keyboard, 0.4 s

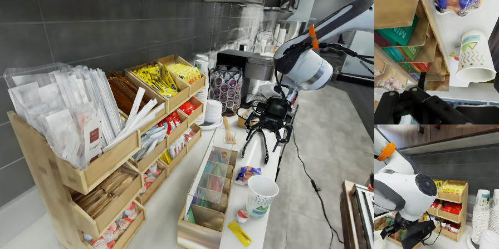R 262 396 588, -43 73 -53, 84 10 -54, 88. Camera 559, 2 48 88, 100 -5 0

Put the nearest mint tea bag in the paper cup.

> a18 r7 w42 q5 j2
